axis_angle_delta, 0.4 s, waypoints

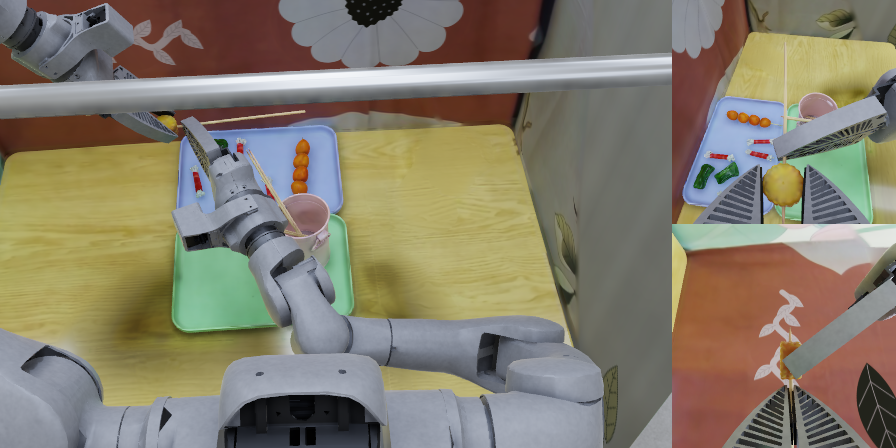R 571 175 286, 88 47 0, 0 -1 100, 2. L 570 211 297, 9 -57 -82, -99 -17 0, 38. Camera -236 -16 1149, 58 -2 -81, -4 -100 0

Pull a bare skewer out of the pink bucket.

right position: 0.0 0.0 0.0; rotation: -0.47 0.02 0.88 0.1; gripper: 3.6
left rotation: 0.19 0.52 -0.83 0.1; gripper: 2.6
